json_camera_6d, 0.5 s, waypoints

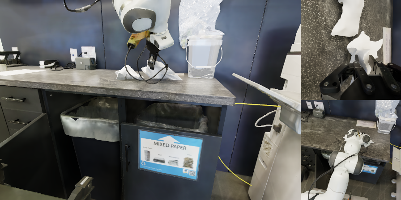R 14 -180 762, -4 50 86, 26 -83 50, 31. Camera 151, 2 -95 -31
{"arm": {"position": [0.014, -0.180, 0.762], "rotation": [-0.965, -0.245, 0.097, 0.261, -0.828, 0.497], "gripper": 0.031}}

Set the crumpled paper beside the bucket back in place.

{"arm": {"position": [0.032, -0.180, 0.748], "rotation": [-0.977, -0.211, -0.028, 0.165, -0.831, 0.532], "gripper": 0.000}}
